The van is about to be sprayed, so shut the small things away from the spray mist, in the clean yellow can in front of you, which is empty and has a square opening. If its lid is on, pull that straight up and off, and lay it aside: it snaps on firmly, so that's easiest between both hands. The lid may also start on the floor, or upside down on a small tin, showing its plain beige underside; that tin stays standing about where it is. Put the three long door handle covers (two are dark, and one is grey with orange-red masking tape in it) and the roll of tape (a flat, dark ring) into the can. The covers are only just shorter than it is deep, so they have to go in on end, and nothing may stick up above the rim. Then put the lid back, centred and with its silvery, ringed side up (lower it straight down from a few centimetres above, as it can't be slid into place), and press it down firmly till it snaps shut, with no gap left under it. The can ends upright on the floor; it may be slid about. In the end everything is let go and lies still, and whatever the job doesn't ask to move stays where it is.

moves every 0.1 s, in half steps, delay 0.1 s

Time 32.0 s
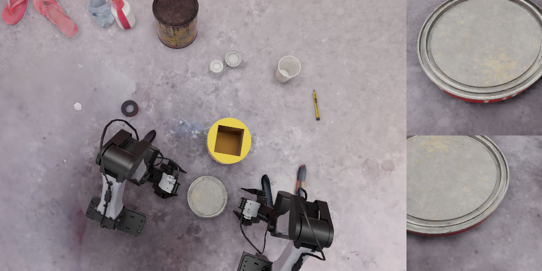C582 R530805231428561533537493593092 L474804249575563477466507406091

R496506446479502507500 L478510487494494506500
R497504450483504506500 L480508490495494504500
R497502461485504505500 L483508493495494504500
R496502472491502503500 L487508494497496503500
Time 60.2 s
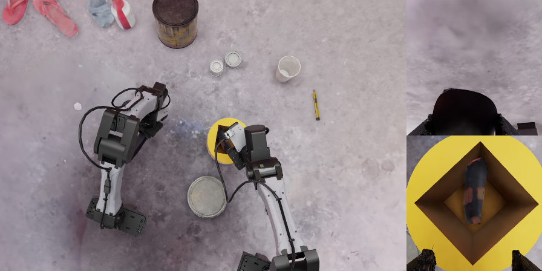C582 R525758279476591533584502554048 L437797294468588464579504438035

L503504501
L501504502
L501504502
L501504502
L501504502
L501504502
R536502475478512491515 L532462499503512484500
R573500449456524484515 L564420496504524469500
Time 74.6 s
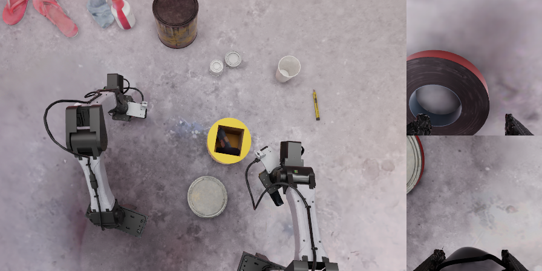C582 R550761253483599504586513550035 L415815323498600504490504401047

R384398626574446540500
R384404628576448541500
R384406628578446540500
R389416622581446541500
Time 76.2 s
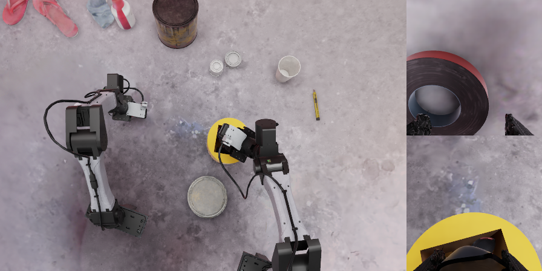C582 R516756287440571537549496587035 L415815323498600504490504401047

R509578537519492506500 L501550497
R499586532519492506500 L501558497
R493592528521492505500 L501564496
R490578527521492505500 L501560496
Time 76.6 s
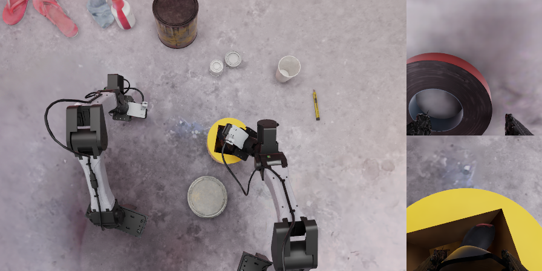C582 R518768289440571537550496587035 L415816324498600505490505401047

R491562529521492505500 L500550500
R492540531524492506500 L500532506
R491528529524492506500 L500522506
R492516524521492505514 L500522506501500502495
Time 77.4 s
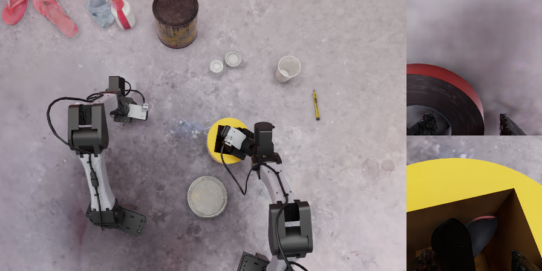C582 R518782291440570539549494587047 L415820322498600504490503401039

R492504513515492505500 L498522505501500502493
R494502513512494504500 L496520501501500502493
R497500510510496503500 L498512501500500500493
R500494511509498501500 L496508501501500502493
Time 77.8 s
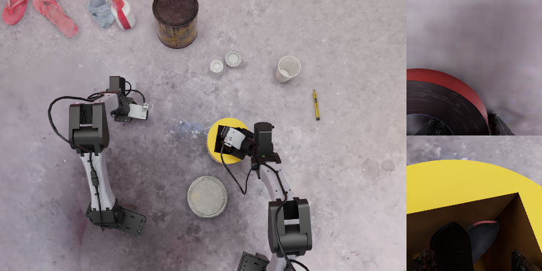C582 R517783291438568539547492588047 L415821323498600504490503401029

R501494508 L498508501501500502493
R501498504 L498508501501500502493
L498508501501500502493
L498508501501500502493
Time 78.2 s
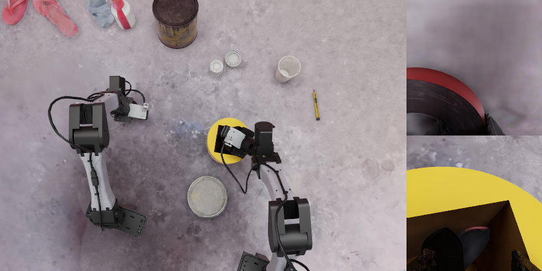C582 R517782293437566541546489588047 L415821323498600504490503401022

L498506501501500502495
L497506499500500500495
R501468497 L497492499500500500506
R501434497 L497474499
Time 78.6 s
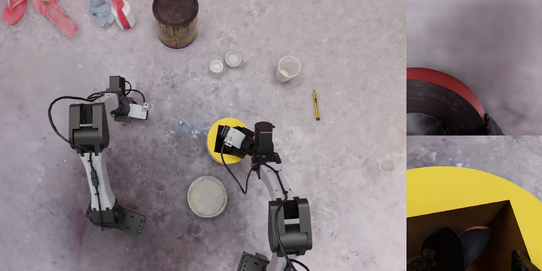C582 R517782293437566541546489588047 L415821323498600504490503401021

R515404482492504490500 L500440500
R529370473493504479500 L500408500
R557352452487508458500 L499370498
R583358430479512440500 L499338498
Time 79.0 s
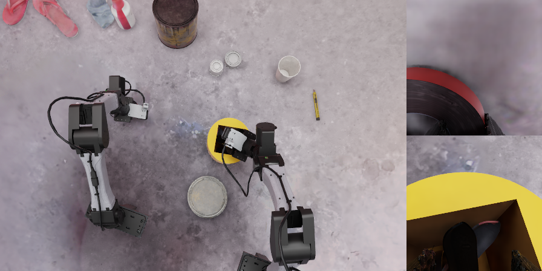C582 R519774288440570537546492589047 L415819323498600504490503401021

R571408437479510448500 L499366496
R551454448481508464500 L501410485
R533492463483506476500 L501452474492500501500
R524496477488504485500 L502468470489500500500
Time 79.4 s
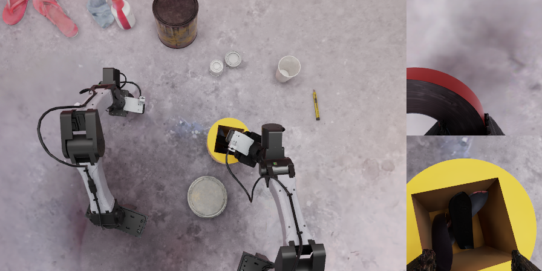C582 R526760282455582535547488588047 L414804326498600508490508401021

R517488490496504489500 L500468477492500501500
R513482495499504490500 L499468479494498500500
R511480500502502493500 L499468485
R506476504505502496500 L499470492
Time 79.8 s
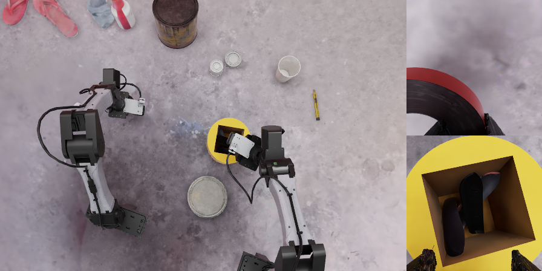C582 R529762279459586531547491588047 L414803324498600504490504401021

R503476508506500498500 L499480498
R500480506 L499492498
R499486504 L501502496
R498496501 L501506496
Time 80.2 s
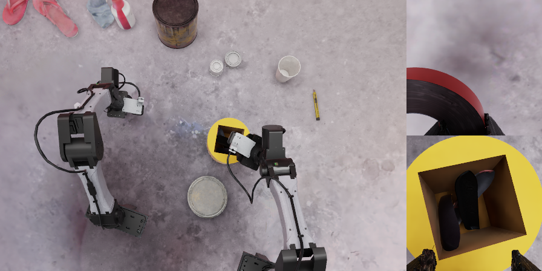C582 R529759280461586532547489587047 L414800323498600504491504401021

L500504500
hold
hold
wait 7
R498522452498498507540 L541476485500502500500
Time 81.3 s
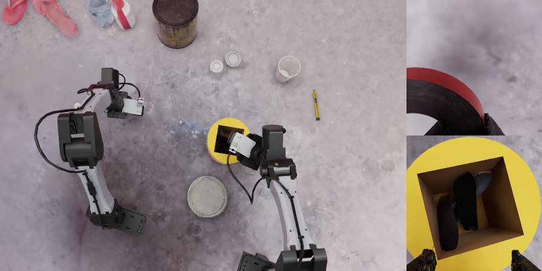C582 R529758280461586533547488587047 L414800323498600503491503400021

R496540406497494516540 L582450469
R494562370497492520527 L621428453500504500500
R491564378501490525506 L637410449502504499500
R486568397508490527500 L632412449
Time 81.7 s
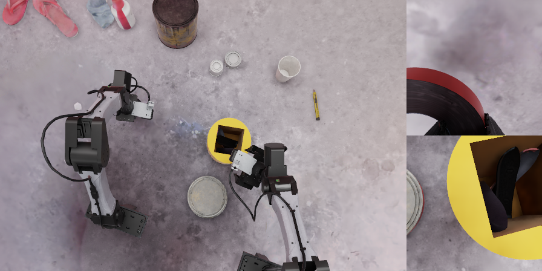C582 R530767262457586527547496588090 L427794319498600504487503401021

R484574406509488526500 L625422439497496499500
R484582412509488526500 L622434431494494500500
R482586419511488526500 L622438427494494500500
R483592423511490526500 L624440426494494500500
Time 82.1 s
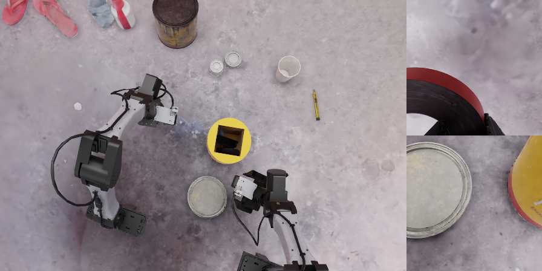C582 R529781243448582523544502590092 L450782312498600506483506402021

R484604421509490526500 L627438433496494501500
R485598429510492522500 L633436444500494500500
R486586443513492519500 L637436449501494497500
R485562469518492515500 L636444445499492498500
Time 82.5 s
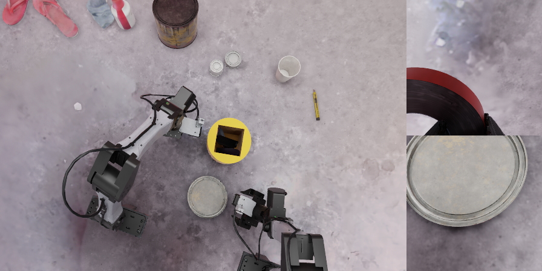C582 R528799226440578519541510591092 L473775301498600505480504402021

R488548483519494512500 L632456442498492501500
R490522495518496508500 L631474438495492504500
R491506499513498508500 L630494435492492507500
R492494503509498507500 L624508432490492508500
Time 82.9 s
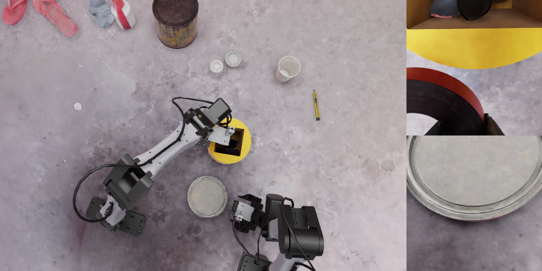C582 R528807224438575523539505592092 L498765293502600508479509403021

R490498491501498508500 L621512434490490508500
R491500480496498508500 L579528453492490507500
R490502478494498508500 L540546469493490509500
R493502479494498506500 L500560483491492510500
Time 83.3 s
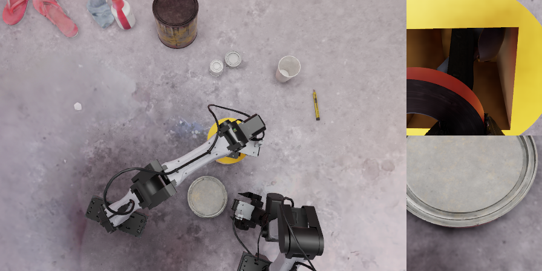C582 R528807226437573526539500592092 L518765284502600508479508403021

R494504483493500505500 L493564498494492508500
R497502491 L497564503495496504500
R497502492 L499568504
R499502496 L506578511
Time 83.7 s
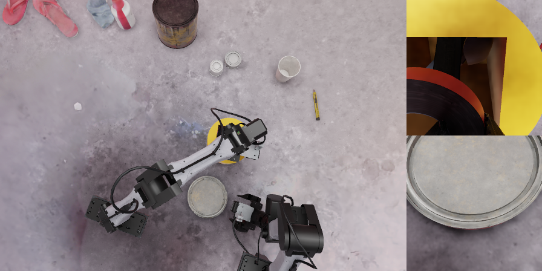C582 R527807224435572524538503592092 L518770282498600505481505402021

L512584515
L514582516
L512574515
L511560513
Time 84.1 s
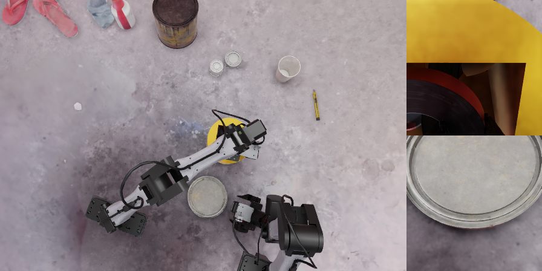C582 R527807223435572524538504592092 L518779282497600504481503402021

L511552513
L506544511499498498514
L501540508499498498508
L498536505
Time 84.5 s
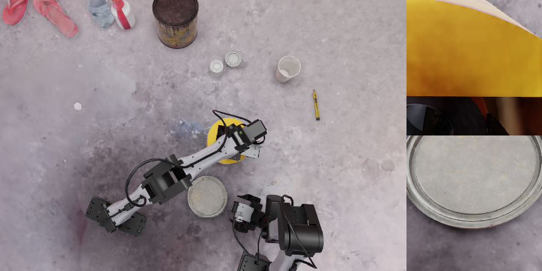C582 R527807223435572524538504592092 L520783283498600505481505402029

L498534505
L498530505
L500526506
L497526503
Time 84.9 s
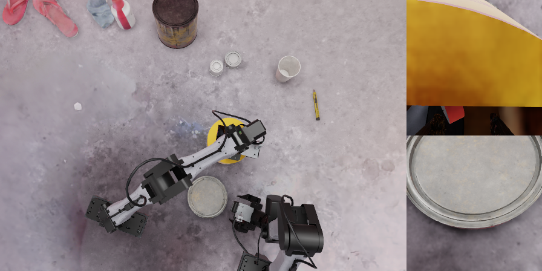C582 R527807223435572524539504592092 L520784284499600506482505402029

L496494499
L497454497
L499418496
L501390497
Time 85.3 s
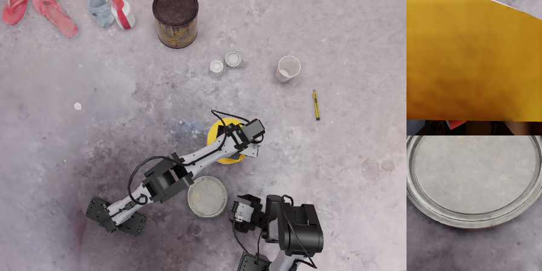C582 R527807223435572524539504592092 L519786284498600505482504402029

L499370503499500492500
L493356505497500484500
L477354512494502466500
L469356522492502448500
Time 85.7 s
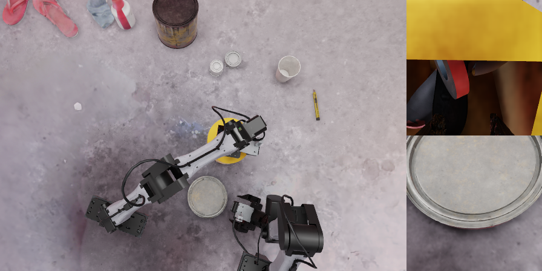C582 R527807223435572524539504592092 L518776285499600503484503401029

L461368527490504431500
L473378533493508420500
L506406523498512435500
L531426508504516452500
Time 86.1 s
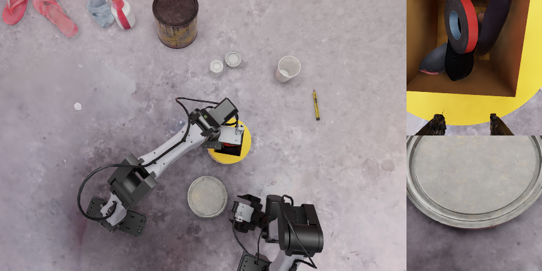C582 R527807223435572524539504592092 L505763290521598496491498400029

L546442498508516468500
L539450484506516476500
L531452485506514481500
L525454487505512483500
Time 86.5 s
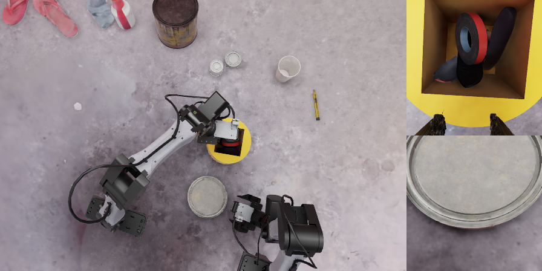C582 R527807223435572524539504592092 L507761292532595496489499401029

L520456491506510487500
L513466495505506490500
L506480500504502494500
L503494503
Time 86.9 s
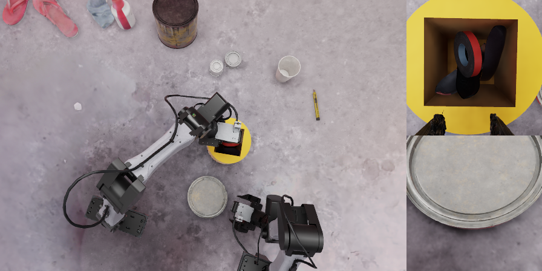C582 R527807223435572524539504592092 L510756290537593496484502401029

L501504502
L498506501
L498504501
L498506501
L498506501
L498506501
L498506501
L498506501
L498506501
L498504501
R506538498 L463524462495504493540
